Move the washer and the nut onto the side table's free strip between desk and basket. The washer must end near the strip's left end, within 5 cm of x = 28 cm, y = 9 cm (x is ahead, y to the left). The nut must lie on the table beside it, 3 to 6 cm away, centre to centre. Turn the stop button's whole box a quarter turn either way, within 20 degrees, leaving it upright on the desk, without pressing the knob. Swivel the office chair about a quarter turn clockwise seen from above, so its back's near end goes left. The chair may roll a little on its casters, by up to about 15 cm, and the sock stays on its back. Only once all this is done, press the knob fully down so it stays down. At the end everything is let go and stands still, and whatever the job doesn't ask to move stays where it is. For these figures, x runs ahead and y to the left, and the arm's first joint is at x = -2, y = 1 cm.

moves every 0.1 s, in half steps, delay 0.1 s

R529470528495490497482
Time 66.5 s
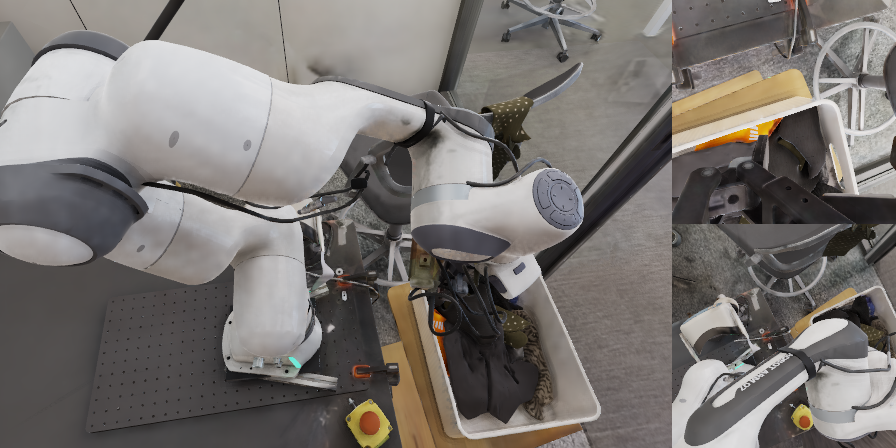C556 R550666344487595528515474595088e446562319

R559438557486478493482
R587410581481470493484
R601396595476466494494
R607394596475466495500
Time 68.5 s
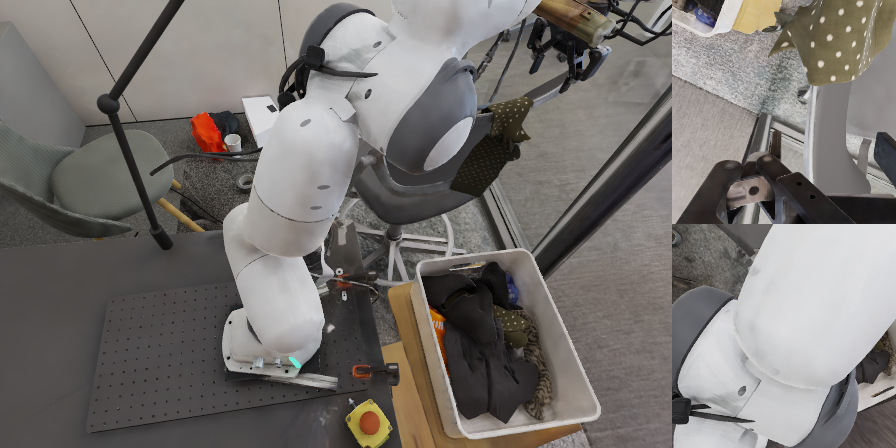C556 R608624425500600500444500583070e516570348

R521486500
R510482494
R505484493
R503490495
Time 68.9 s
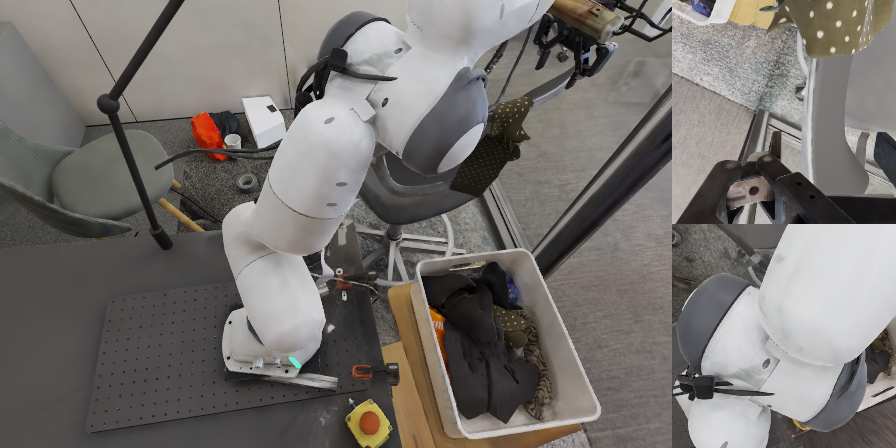C556 R611623427500600501444499583070e520573351

hold
R501504502
R501506502
hold
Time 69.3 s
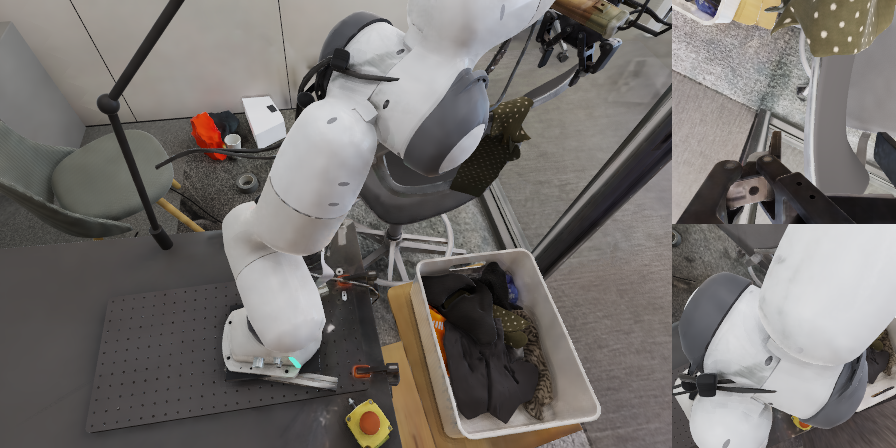C556 R612622426500600500443500582070e521574351

hold
hold
hold
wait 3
R505528503500502500483
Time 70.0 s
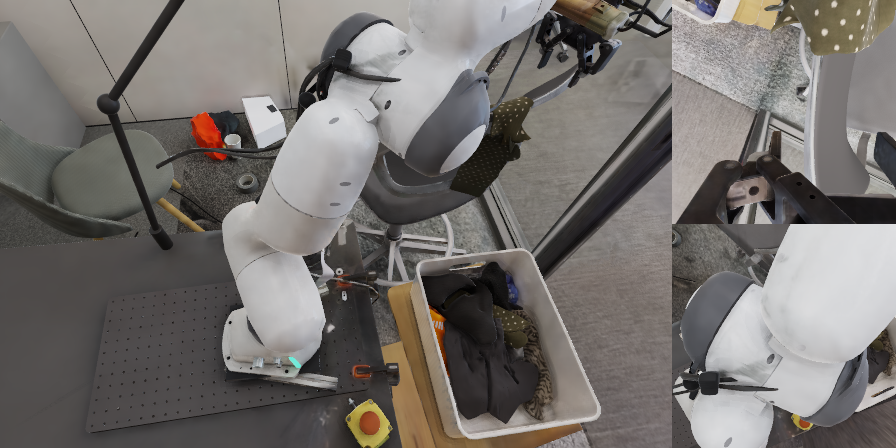C556 R612623427500600500443500582070e521574352

R512558508500504500483
R512580508500504500484
R511592507500504500494
R507570499499504498460
